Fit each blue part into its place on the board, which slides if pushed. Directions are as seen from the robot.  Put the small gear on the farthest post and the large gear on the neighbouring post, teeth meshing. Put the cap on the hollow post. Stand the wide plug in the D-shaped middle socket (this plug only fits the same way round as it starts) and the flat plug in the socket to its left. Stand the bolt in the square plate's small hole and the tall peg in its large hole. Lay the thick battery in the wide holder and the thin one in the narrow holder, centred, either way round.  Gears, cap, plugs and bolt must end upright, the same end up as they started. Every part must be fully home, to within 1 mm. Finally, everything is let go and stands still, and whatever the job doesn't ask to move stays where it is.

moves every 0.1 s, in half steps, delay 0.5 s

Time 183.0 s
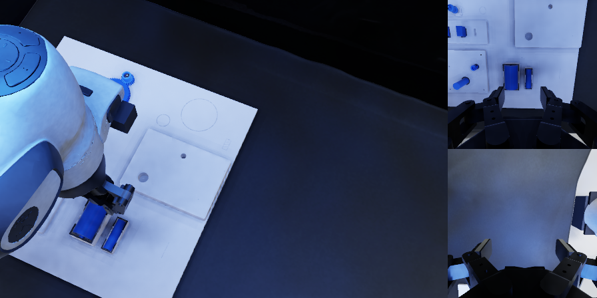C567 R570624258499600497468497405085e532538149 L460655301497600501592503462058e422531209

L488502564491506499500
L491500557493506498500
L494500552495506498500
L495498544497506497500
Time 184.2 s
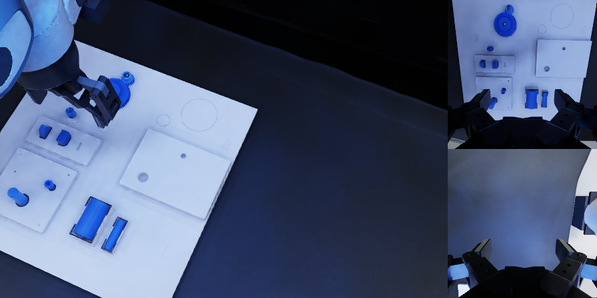C567 R570624258499600497468497405085e532538149 L454647325499600500593501463085e426530223

L501500502499506496500
L502496499499506496500
L502492499499506496500
L504490499499506498500
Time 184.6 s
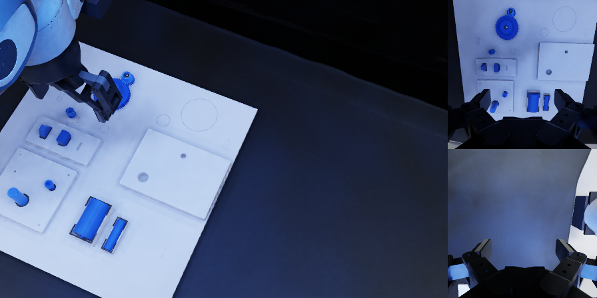C567 R570624258499600497468497405085e532538149 L454648328499600500593501463085e426530226

L504490499
L506490498
L505492496
L504494494
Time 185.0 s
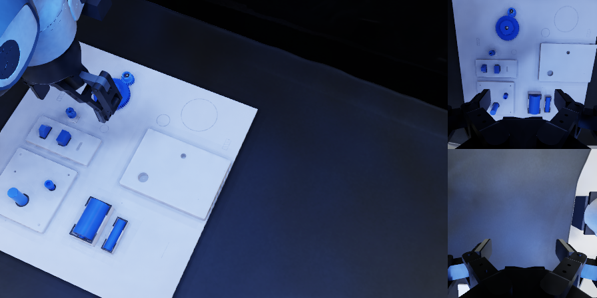C567 R570624258499600497468497405085e532538149 L454650328499600500593501463085e427530227

L503496492
L505496490
L505496492
L504496494
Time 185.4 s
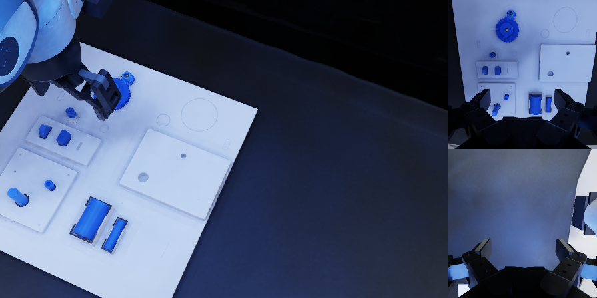C567 R570624258499600497468497405085e532538149 L454649329499600500592501461085e426530227

L503496497
hold
hold
hold
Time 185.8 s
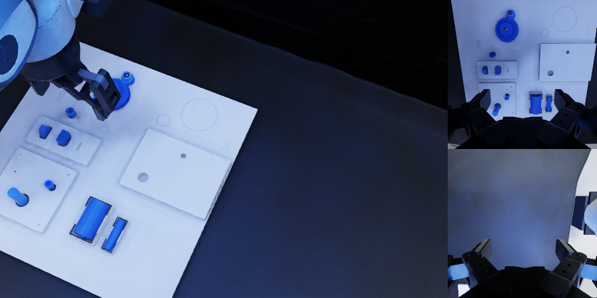C567 R570624258499600497468497405085e532538149 L454649328499600500592501460085e426530227

hold
hold
hold
hold
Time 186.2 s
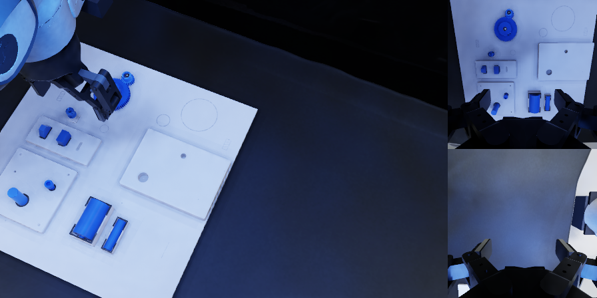C567 R570624258499600497468497405085e532538149 L454648328500600499592500460085e426530227

hold
hold
hold
hold
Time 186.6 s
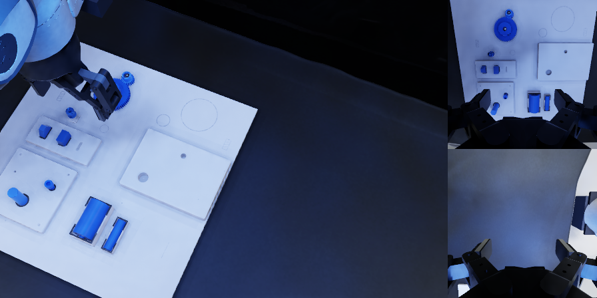C567 R570624258499600497468497405085e532538149 L454648328500600499592500461085e426530227

hold
hold
hold
hold
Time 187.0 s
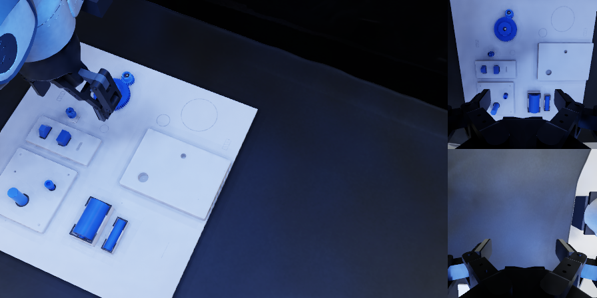C567 R570624258499600497468497405085e532538149 L454648328500600499592500461085e426530227

done
